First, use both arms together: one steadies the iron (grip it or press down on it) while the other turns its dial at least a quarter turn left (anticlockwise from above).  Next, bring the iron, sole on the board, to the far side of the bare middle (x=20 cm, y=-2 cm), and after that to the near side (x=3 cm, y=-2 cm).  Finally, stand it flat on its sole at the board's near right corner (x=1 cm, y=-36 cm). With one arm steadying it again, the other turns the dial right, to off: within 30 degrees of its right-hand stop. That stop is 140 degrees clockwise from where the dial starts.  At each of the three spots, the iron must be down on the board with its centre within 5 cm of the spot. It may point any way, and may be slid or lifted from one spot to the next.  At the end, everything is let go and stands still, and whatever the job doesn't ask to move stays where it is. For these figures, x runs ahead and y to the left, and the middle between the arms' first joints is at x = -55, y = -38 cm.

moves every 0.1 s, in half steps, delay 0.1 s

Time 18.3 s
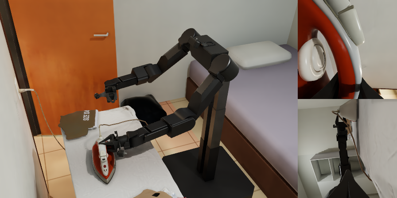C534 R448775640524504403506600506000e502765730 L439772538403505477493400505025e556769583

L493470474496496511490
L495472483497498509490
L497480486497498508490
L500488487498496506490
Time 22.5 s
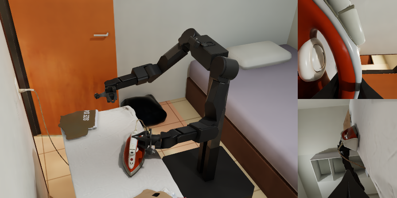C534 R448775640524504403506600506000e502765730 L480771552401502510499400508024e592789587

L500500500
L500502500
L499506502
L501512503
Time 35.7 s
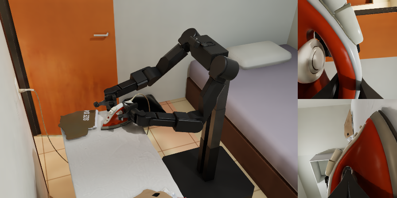C534 R451777620525502403505600504000e501764715 L463771630435498576508400504024e571788600

R550524520503494499500 L509522516500504494490
R548526520 L509522516500504494490
R549526518 L509522516500504494490
R550524514 L509522516500504494490
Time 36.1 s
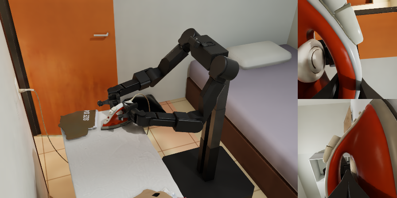C534 R457777624526502403504600504000e504769720 L463771630435498576508400504024e571788600

R529510513 L509522516500504494490
R511496510 L509522516500504494490
R484494503 L509522516500504494490
R469498497 L509522516500504494490
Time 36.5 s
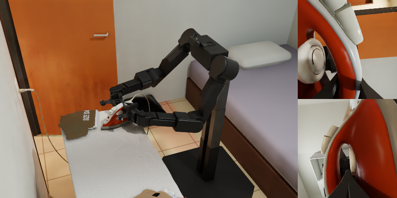C534 R459777625528503404506600505000e505769721 L463771630435498576508400504024e571788600

R461500479 L509522516500504494490
R471506464 L509522516500504494490
R492512452 L509522516500504494490
R500516453 L509522516500504494490
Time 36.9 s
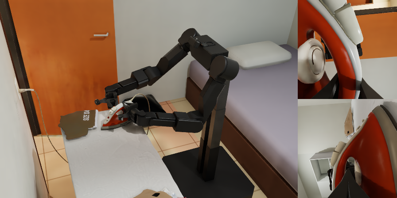C534 R451775622526502404505600504000e501764717 L463771630435498576508400504024e571788600

R506530472 L509522516500504494490
R510540484 L509522516500504494490
R520538499505500498500 L509522516500506494490
R530534507508500496500 L509522516500506494490
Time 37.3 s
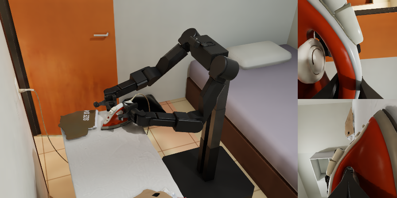C534 R450777619527501404505600503000e500763713 L463771630435498576508400504024e571788600

R538530514 L509522516500506494490
R546526519504494501500 L509522516500504494490
R547526522 L509522516500504494490
R548526520 L509522516500504494490
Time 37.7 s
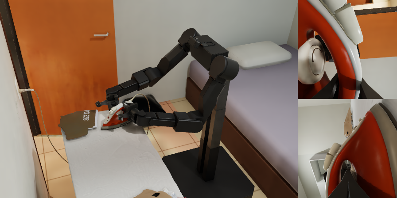C534 R454777622526503403505600504000e503767717 L463771630436498576508400504024e571788600

R549524518 L509522516500504494490
R551524517 L509522516500504494490
R531510514 L509522516500504494490
R512496509 L509522516500504494490
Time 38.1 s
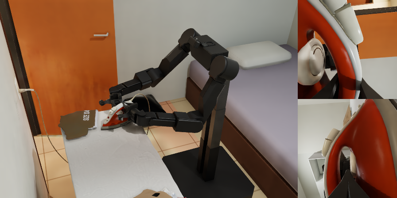C534 R459777625526503404505600505000e505770722 L463771630436498576508400504024e571788600

R488494517 L509522516500504494490
R478494524 L509522516500504494490
R470496525 L509522516500504494490
R475500521 L509522516500504494490
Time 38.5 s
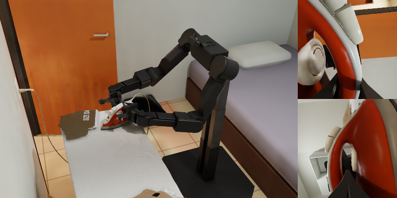C534 R456776628528504404505600506000e504768724 L463771630436498576508400504024e571788600

R479504516 L509522516500504494490
R484502515 L509522516500504494490
R484500513 L509522516500504494490
R484500513 L509522516500504494490
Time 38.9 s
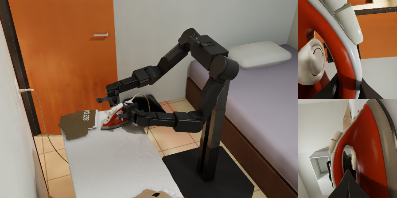C534 R453776631528504404505600506000e503766724 L463771630436498576508400504024e571788600

R485500512 L509522516500504494490
R485500512 L509522516500504494490
R490500509 L509522516500504494490
R494502506 L509522516500504494490
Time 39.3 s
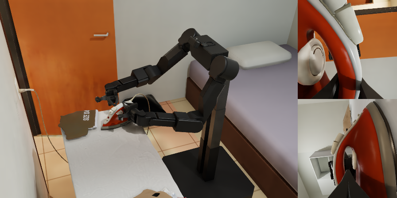C534 R451775632528504404505600506000e502765724 L463771630436498576508400504024e571788600

R499502504 L509522516500504494490
R499502504 L509522516500504494490
L509522516500504494490
L509522516500504494490
L509522516500504494490
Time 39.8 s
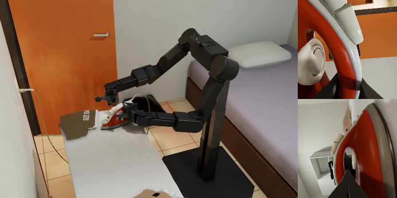C534 R451775633528504404505600506000e501765724 L463771630436498576508400504024e571788600

L509522516500504494490
L509522516500504494490
L509522516500504494490
L504510508501502498516
L500496500500500500516
R501494504500500500530 L500498500500500500515
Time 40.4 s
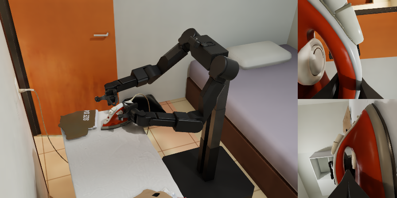C534 R451775633528505404505600506000e501765725 L463773630435499576506400504036e571788600

R498490510500500500530 L503490503
R495478519499500502521 L515490488
R496468522 L526490475
R497462525 L542492456
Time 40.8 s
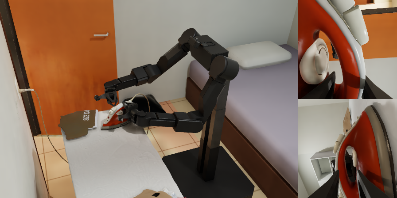C534 R449773636527505404507600507028e501764727 L465773628436500577506400505039e573788598

R497462525 L550486444
R500472513 L537486458
R499476508 L531478467
R502476507 L530466475
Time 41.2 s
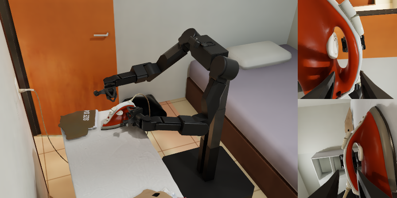C534 R448769640527505404507600507028e501763731 L472773620436500577505400504040e579789594

R498472512 L531464469498500506500
R496472511 L527470472
R498478506 L522468487498502506500
R502482501e503504497 L517468494
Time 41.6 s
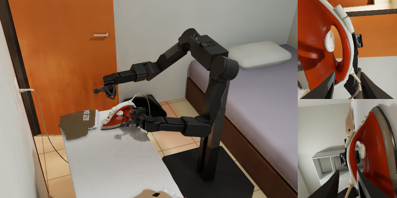C534 R447766643527505404506600507028e501763733 L476770614435501576505400505040e582788591

R503486499e503506497 L512468496500502506500
R504488495 L510470495
R508494495 L510470495
R508492495 L511468493
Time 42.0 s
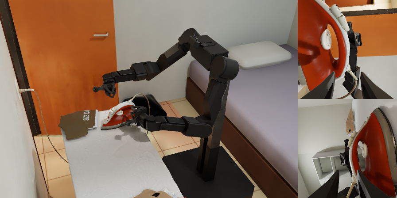C534 R447765644526505404506600507028e501763733 L477768613436500577505400504040e583788590

R508492495 L511466493498500506500
R506492494 L508470496498500506500
R506494494 L506474502497502508500
R506494496 L505478504500502506500
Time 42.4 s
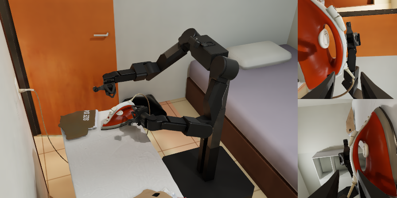C534 R447765644527505404506600507028e501763733 L478766612435501576505400505040e583788589

R506494496 L504480501
R506494494 L504480501498502506500
R504498495 L504480501
R503500497 L504484501
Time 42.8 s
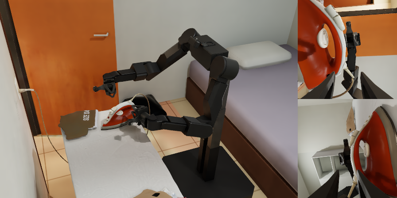C534 R447764644527505404505600506028e501763733 L479765612436500577506400505040e583788589

L503492503
L502494501
hold
hold
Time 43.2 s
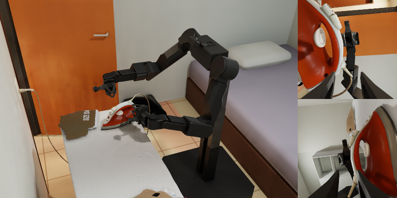C534 R447764644527505404505600506028e501763733 L479764612436500577507400505040e583788589

hold
hold
hold
hold
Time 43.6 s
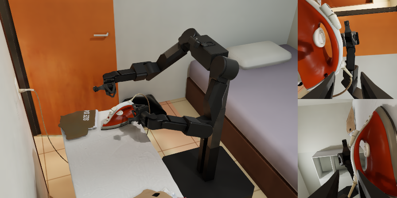C534 R447764644527505404505600506028e501763733 L479764612436500577507400505040e583788589

hold
hold
hold
hold
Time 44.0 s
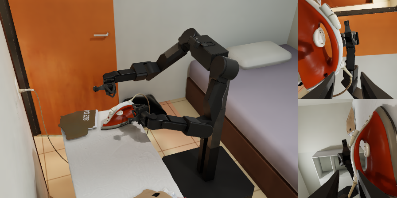C534 R447764644527505404505600506028e501763733 L479764612436500577507400505040e583788589

hold
hold
hold
hold
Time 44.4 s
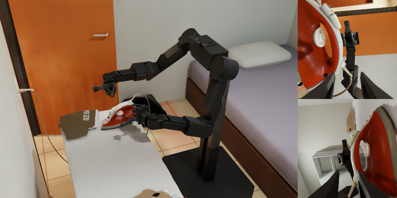C534 R447764644527505404505600506028e501763733 L479764612436500577507400505040e583788589

done
